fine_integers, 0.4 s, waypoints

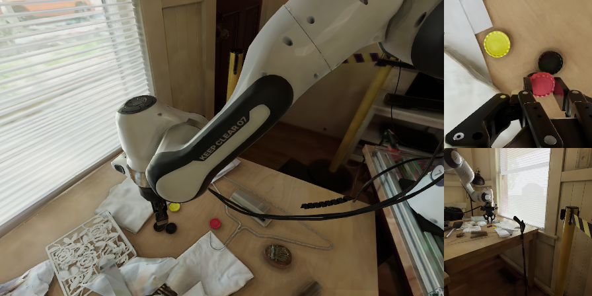R 698 191 47, 1 1 -100, -59 81 0, 30. Camera 471 481 580, 18 -75 -64, -97 -26 4
69779,19115,4722,-9721,29782,96,3041

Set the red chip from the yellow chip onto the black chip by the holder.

68706,19658,4584,-7087,30375,36,0
